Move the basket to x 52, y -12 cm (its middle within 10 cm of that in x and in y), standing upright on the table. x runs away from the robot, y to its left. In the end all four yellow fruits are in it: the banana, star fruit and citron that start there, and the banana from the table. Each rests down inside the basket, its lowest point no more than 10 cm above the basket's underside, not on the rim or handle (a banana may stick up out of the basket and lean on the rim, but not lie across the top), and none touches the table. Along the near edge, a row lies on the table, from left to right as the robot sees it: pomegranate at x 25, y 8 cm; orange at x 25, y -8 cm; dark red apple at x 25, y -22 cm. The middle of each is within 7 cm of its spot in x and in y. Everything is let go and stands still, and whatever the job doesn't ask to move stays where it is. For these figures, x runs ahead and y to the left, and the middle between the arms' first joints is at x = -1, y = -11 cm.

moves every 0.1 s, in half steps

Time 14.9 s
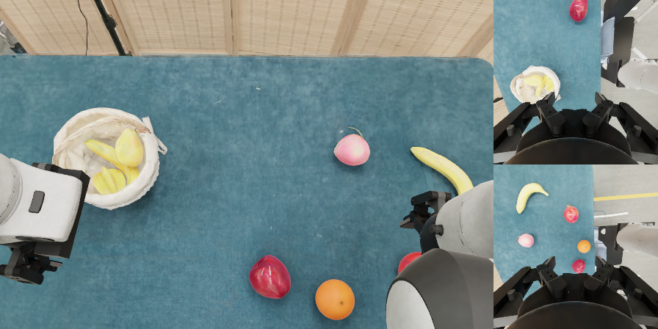C568 R563633270498600498492498400085e556547153 L439633277498600501491501400085e431547160

R516520500500502500500 L493504529500488500500
R531542503500506500500 L486506558500476500500
R530538504 L491506553499482498500
R531540506502504499500 L493506550499482498492
R534542504501506497500 L493502550500476500492
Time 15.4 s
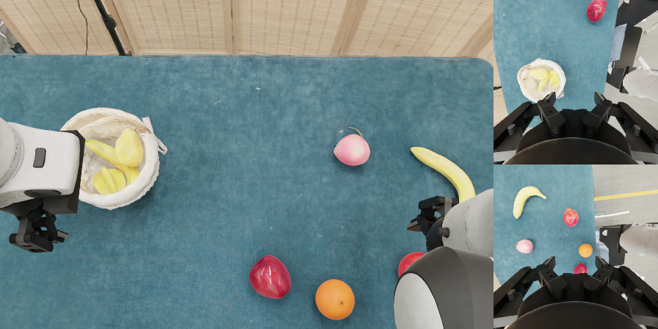C568 R569641270498600498487498401085e556546156 L437634288498600501509501400079e433543171

R542554502501506497500 L487506560500476500495
R540556505500504500500 L488510566497478499495
R541550507502506499500 L487506564500474500495
R543548504502506499500 L488504557500476500500
R541552505501506497500 L490508560500476500500
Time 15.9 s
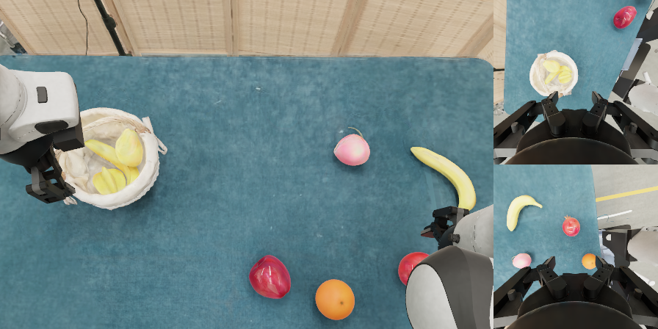C568 R579655270499600499481499402085e556543165 L433636303498600500531501405072e434540188

R541552505499506498500 L488506561500474500500
R541552505499506498500 L487504560499478498500
R540552505502506499500 L489506559499478498492
R536544503 L492506555499478498492
R533542502502504499500 L491504550500480500495
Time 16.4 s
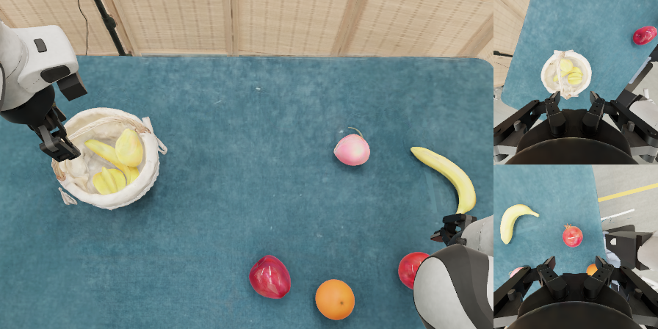C568 R589667271499600499476499403085e559540176 L430637318499600500550500414063e433540202

R525532504 L494506538500486500500
R518522504499502498500 L495502528500488500500
R517518502 L493502524500488500500
R517516502500502500500 L495504523500490500500
R514514504 L497504520498494501500
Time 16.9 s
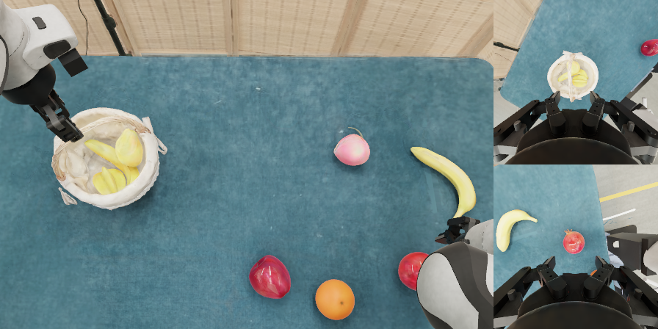C568 R593673271499600499474499404085e561539183 L429638325500600500559500419063e433541210

R511512503502502499500 L498502517498494501500
R508510502 L497500515500494500500
R508512502 L494502515500494500500
R509512500 L496502514500494500500
R508510502 L498502513
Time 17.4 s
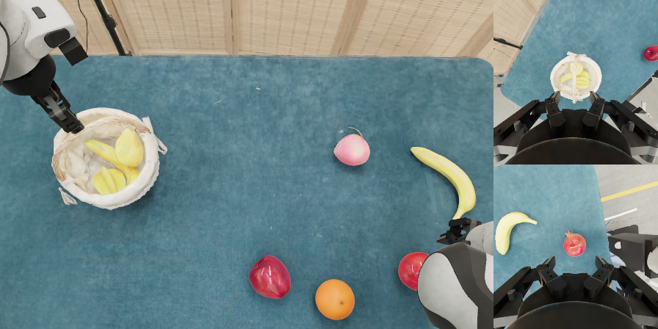C568 R595675271500600499473499404085e562539186 L428638329500600500563500422063e432541213

R505504502 L499502507
hold
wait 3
R504530500500502500500 L500524500500498500500
R507560501 L499546498
R505558502 L499544498500498500500
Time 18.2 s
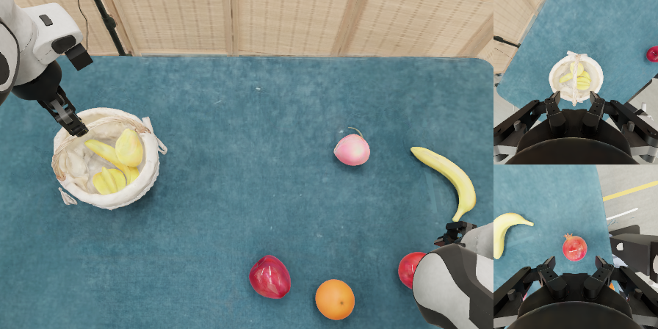C568 R596683271500600499472499404085e563540193 L428644329500600499564500423063e432542216

R502554503 L498540501500498500491
R499548503 L498538501500498500491
R503562501 L498550501500498500494
R503554501 L500544500
R502534503 L500524500503500501495
